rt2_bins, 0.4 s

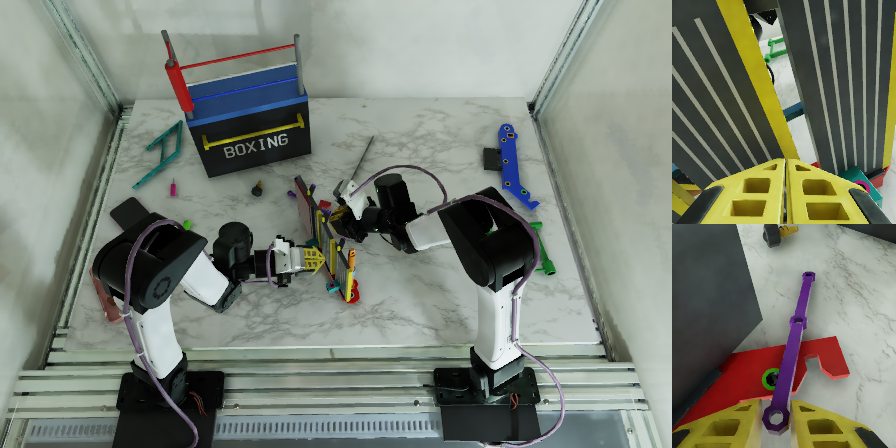R 373 -14 35, 37 78 -50, 88 -47 -8, 13. L 238 18 91, 13 -98 -15, -96 -9 -28, 0. Camera -170 -5 946, 50 -1 -87, -1 -100 1

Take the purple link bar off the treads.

0 127 126 134 136 122 127 255 128 128 128 128 128 128 255
